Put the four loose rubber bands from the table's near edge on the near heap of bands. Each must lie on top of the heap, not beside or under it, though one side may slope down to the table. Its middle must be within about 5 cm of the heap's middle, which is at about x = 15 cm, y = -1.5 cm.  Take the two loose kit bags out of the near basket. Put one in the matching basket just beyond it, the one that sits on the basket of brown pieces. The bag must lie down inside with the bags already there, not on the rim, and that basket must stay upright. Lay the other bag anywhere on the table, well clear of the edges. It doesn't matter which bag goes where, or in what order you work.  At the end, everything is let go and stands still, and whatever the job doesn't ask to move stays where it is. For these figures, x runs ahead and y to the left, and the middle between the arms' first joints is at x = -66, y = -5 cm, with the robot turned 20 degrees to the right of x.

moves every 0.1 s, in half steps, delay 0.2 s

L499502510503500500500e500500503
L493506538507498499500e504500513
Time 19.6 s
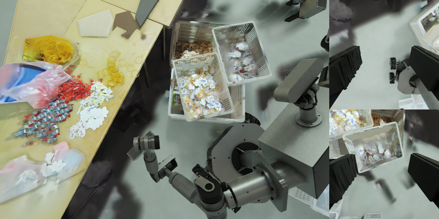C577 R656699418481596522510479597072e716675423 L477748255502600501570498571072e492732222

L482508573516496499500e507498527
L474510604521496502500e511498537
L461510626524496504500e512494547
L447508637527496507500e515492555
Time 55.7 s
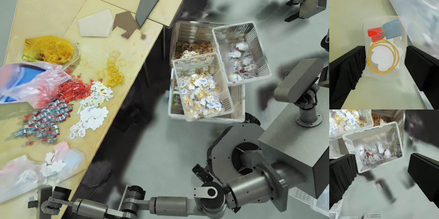C577 R656699418481596522510479597072e716675423 L346748192435576496493499600057e466695190

L500518500
L500506500500498500514
hold
L501502501500500500505
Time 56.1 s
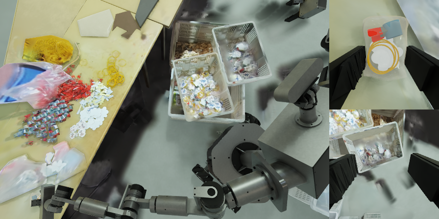C577 R656699418481596522510479597072e716675423 L346752191436576496493499600067e466696191

hold
L504488501
L507476501
L523464500
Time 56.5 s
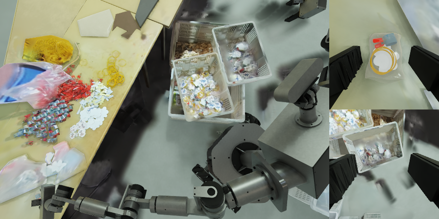C577 R656699418481596522510479597072e716675423 L346751193435576496493499600071e467696189

L537452500
L542452498
L541452499
L524472499
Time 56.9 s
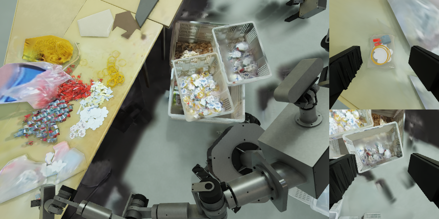C577 R656699418481596522510479597072e716675423 L353742193435576497493498600071e470696180

L507492499
L500500500
hold
hold
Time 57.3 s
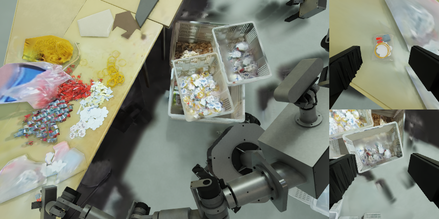C577 R656699418481596522510479597072e716675423 L356738193435576496493499600071e471696175

hold
hold
R500500500490514504460
R499500499482526510460
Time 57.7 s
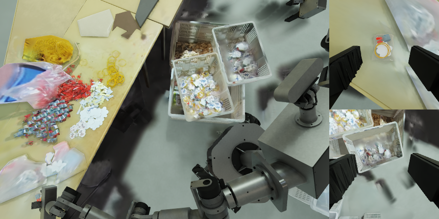C577 R656699418481596522510479597072e715676423 L356738193435576496493499600071e471696175

R499500499487516507460
R499500499497502503464
R500500500500500500485
hold
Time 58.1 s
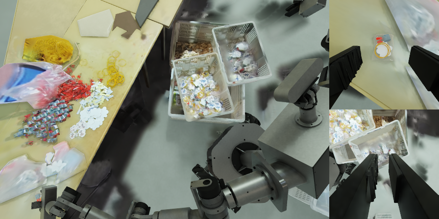C577 R655699417479596517522488597000e714678423 L356738193435576496493499600071e471696175

hold
Re500500500
R500502503501504499500e503494500
R499502507500510497500e506486500
R497504508501514496500e507476499
R496506510501518493500e506470500
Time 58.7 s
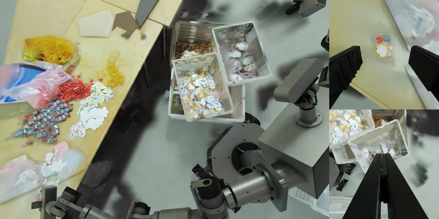C577 R656700418481597518524487596000e715676423 L356738193435576496493499600071e471696175

R494506514501522493500e503462500
R491510514503524492500e501458501
R487512515506524492500e496452501
R483516517507524490500e489448503
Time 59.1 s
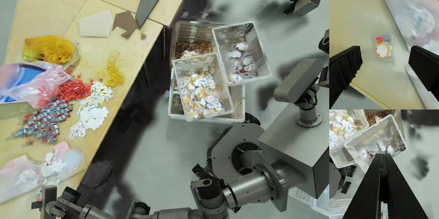C577 R654701421488597522539484591000e715669423 L356738193435576496493499600071e471696175

R479520515507524490500e480446505
R474526514507522490500e470446507
R467532512507520490500e460448508
R462538507507518490500e448452509
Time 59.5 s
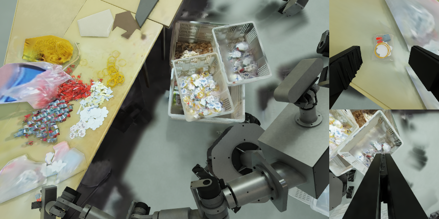C577 R648705424498596529554477581000e711659424 L356738193435576496493499600071e471696175

R459546501509516492500e438460511
R458556494506512492500e432470511
R458566486504510493500e426480511
R456574478503510494500e422490509
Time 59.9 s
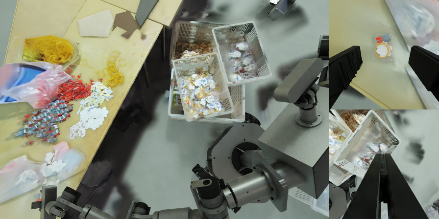C577 R639714425507594534563470572000e699650426 L356738193435576496493499600071e471696175

R459580470500508494500e419500509
R465586462497506494500e422512506
R472588455494504494500e426522505
R479588448493504496500e432528502
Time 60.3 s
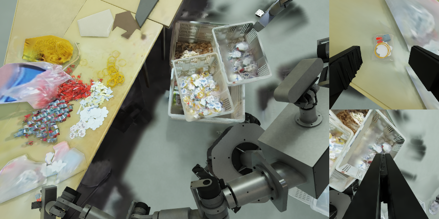C577 R630730419511593534567468567000e683650428 L356738193435576496493499600071e471696175

R485586445492506497500e436534501
R491580445492504497500e443536500
R495572446492504497500e451538498
R499562450492504497500e460536497
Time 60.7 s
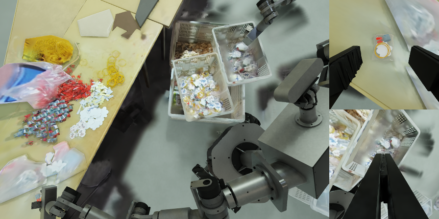C577 R626748408514595528569470566000e670656428 L356738193435576496493499600071e471696175

R503550458493504496500e469530497
R503536469e477522497
R502520482e489512497
R503508492e500504500
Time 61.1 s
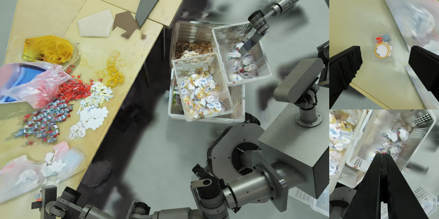C577 R625758400516596523571472565000e663662427 L356738193435576496493499600071e471696175

hold
hold
hold
hold
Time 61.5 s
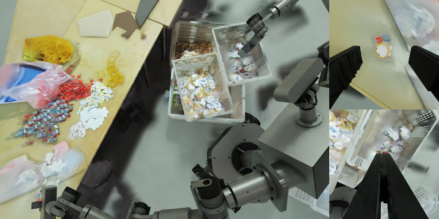C577 R626759399517596523571472565000e660664427 L356738193435576496493499600071e471696175

R484506498499502504500e500504500
R443524494497504514500e482516496
R390546485498506527500e455534488
R346568469498510535500e432556477
R315586446491512542500e420578464
R301598421484512547500e421600451
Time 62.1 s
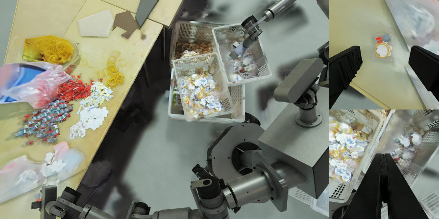C577 R603768396499598522578487561000e653671424 L356738193435576496493499600071e471696175

R304606398480514548500e426620436
R323616374474518545500e438634420
R354622360470520541500e457642405
R394624352466520534500e478640395
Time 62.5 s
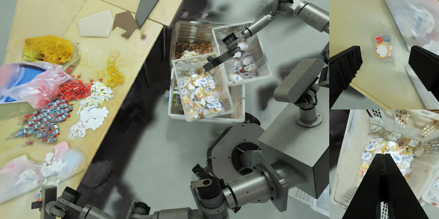C577 R560790376464593510582526550000e639694411 L356738193435576496493499600071e471696175

R438626354464520527500e501632390
R478624361467520518500e516618388
R510614373470516510500e526598396
R526596390476512504500e529574410
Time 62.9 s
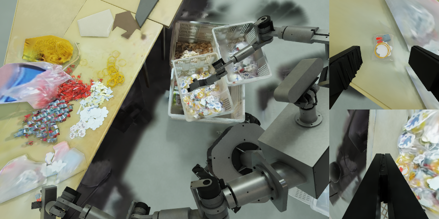C577 R543815346444583495579555527000e636720390 L356738193435576496493499600071e471696175

R533574417482510501500e525552431
R524544451489506500500e517528461
R513518482e507510485
R503502494
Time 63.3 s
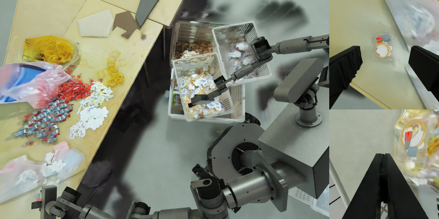C577 R548831328442581488579559513000e641732375 L356738193435576496493499600071e471696175

hold
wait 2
R497508497e497502491
R493524490499498499500e490504476
R490538484499496499500e483504457
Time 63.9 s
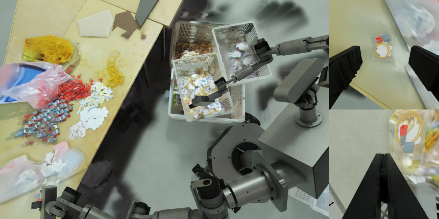C577 R548831328442580488579559513000e641733372 L356738193435576496493499600071e471696175

R489546483e481502446
R492546489e479500442
R497538494e485500450
R500524497501502501500e490500467
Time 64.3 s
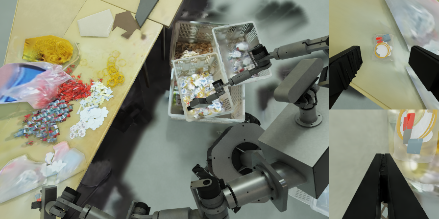C577 R545840326442580487579560515000e637734364 L356738193435576496493499600071e471696175

R501510499e496500487
hold
hold
hold
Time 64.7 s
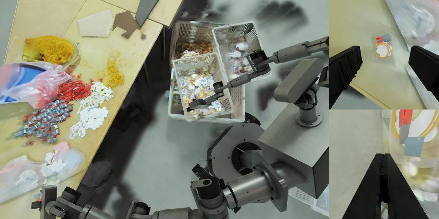C577 R545843325441580488579560514000e636733358 L356738193435576496493499600071e471696175

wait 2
R503512500
R504522499500500497500
R506520497
R514512500497496497500
R525510506497492494500
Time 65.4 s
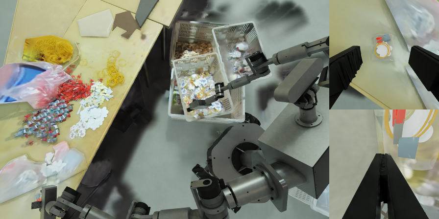C577 R545846325442581488579559516000e636734356 L356738193435576496493499600071e471696175

R528508512500490494500
R527504510501490496500
R528506512501490496500
R523506511503490497500
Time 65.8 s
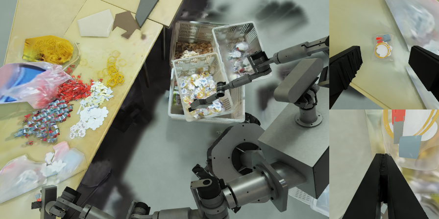C577 R550847326446582484580557520000e639735359 L356738193435576496493499600071e471696175

R524504510501490496500
R527502510501490493500
R528504512503490492500
R527502510504488493500
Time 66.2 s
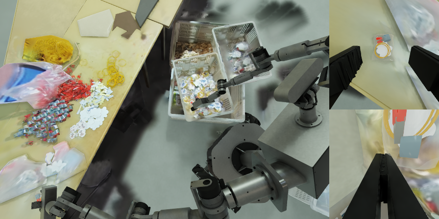C577 R556848328450584480580554527000e641736365 L356738193435576496493499600071e471696175

R527502510503488494500
R527502510503488494500
R528502512504490490500
R525500512504490490500
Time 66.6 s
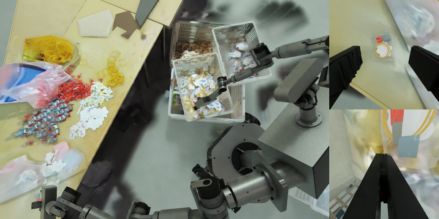C577 R561848329456587478580549535000e642735370 L356738193435576496493499600071e471696175

R524500510506488492500
R524500510506488492500
R525498512504490490500
R525498512504490490500
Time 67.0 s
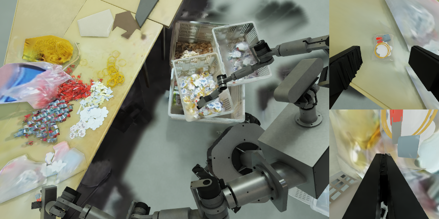C577 R568848331465591478580541544000e642734374 L356738193435576496493499600071e471696175

R525498509506488492500
R525498509507488493500
R524496510506490494500
R524496510504490493500
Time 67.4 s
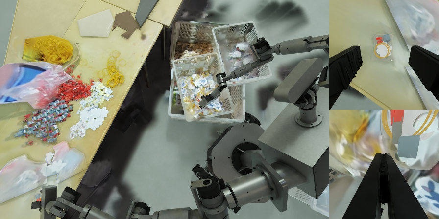C577 R573848333473594479578534552000e642733377 L356738193435576496493499600071e471696175

R527498510506490492500
R524496507506490492500
R510476510518490496500
R498456513531492500500
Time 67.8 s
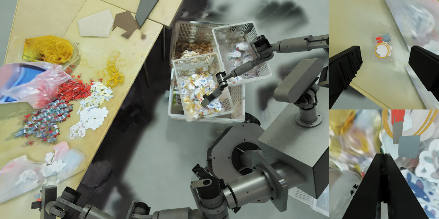C577 R578847334480596481576528559000e640730379 L356738193435576496493499600071e471696175

R486454520534490503540
R483462522533490502540
R483466525533490502540
R484466527533490502532
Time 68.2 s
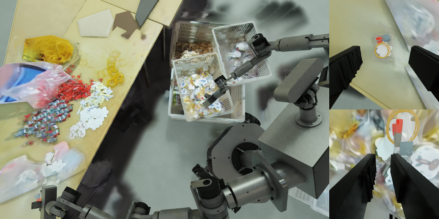C577 R578840340482598504573511568040e635727379 L356738193435576496493499600071e471696175

R484466524533490502516
R484468521533490502500
R490482510518494502500
R496496501
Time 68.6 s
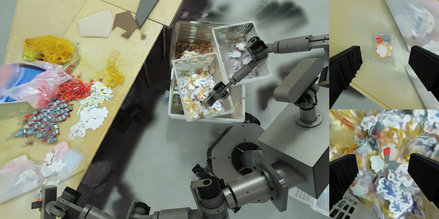C577 R575832345480594527567494574071e630724374 L356738193435576496493499600071e471696175

R500500500
hold
R500508503e500502494
R500530508500502497500e500506483
R501552516500504494500e500512469
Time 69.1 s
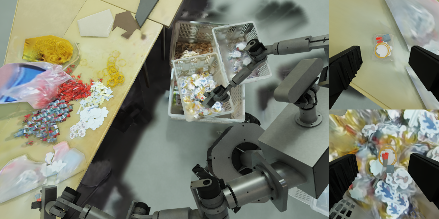C577 R575832346479593529567492574071e628724371 L356738193435576496493499600071e471696175

R507562516499502496500e502514462
R510556518499502496500e502512467
R508536514e502508476
R506514503e502504487
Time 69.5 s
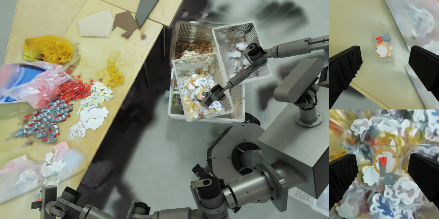C577 R575844350482594529568490573071e628726366 L356738193435576496493499600071e471696175

hold
hold
hold
hold
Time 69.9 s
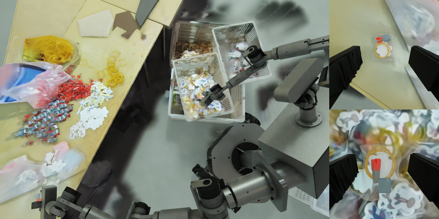C577 R576845351483594529568490573071e628726364 L356738193435576496493499600071e471696175

R501502499
R501502499
R501502496
R501502496
R503502494
R501502496
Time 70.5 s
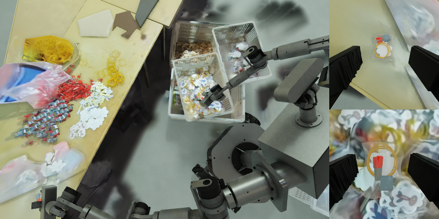C577 R576846350483594529568490573071e628727364 L356738193435576496493499600071e471696175

R501502496
R503502497
R501504499
R500506500
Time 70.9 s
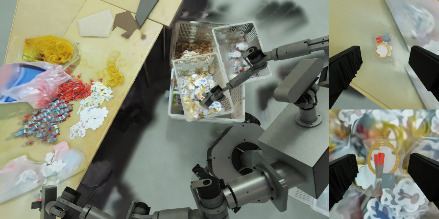C577 R576846349483594529568490573071e629727363 L356738193435576496493499600071e471696175

R500506500
R501504499
R501504499
hold
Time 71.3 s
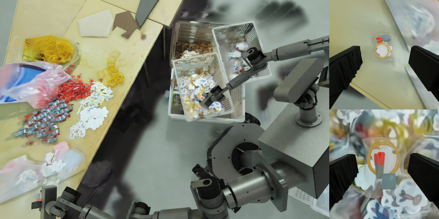C577 R576847349483594529568490573071e629727362 L356738193435576496493499600071e471696175

R500504500
R500506500
R500506500
R500500500
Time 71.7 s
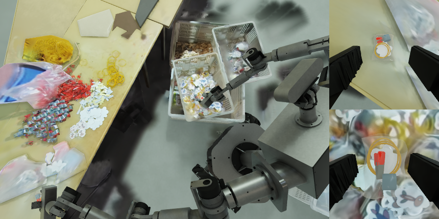C577 R576848349483594529568490573071e629727361 L356738193435576496493499600071e471696175

R500500500
hold
hold
R500502500500500500495
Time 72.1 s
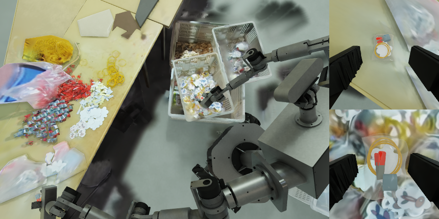C577 R576848349483594529568490573071e629727361 L356738193435576496493499600071e471696175

R500502500500500500495
R500502500500500500492
R500502500500500500492
R500500500500500500492
R500500500500500500492
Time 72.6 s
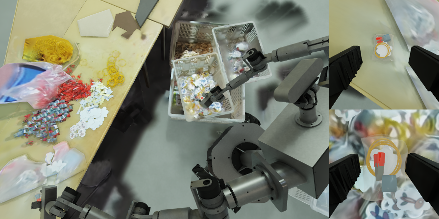C577 R576848349483594529568490573063e629727360 L356738193435576496493499600071e471696175

R500496500500500500492
R500490500500500500492
R506444503500506500492
R508400509500514500495
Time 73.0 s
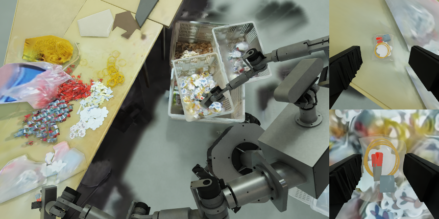C577 R576848348483594528567490573057e628726364 L356738193435576496493499600071e471696175

R510388521500520503506
R517390526500524503500
R525394531500526500500
R529398536500528500500
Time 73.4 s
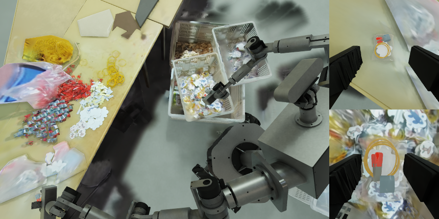C577 R580825351487594531578490562057e628720378 L356738193435576496493499600071e471696175

R535402541499528501500
R539404546499528501500
R521446530501516501500
R501488510
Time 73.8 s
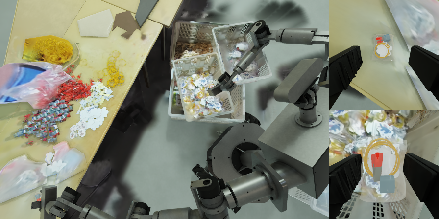C577 R589804360494594532589490544057e629713390 L356738193435576496493499600071e471696175

hold
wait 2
R504502513e507498510
R521510550503504503500e527494536
R543518595504510507500e556486566
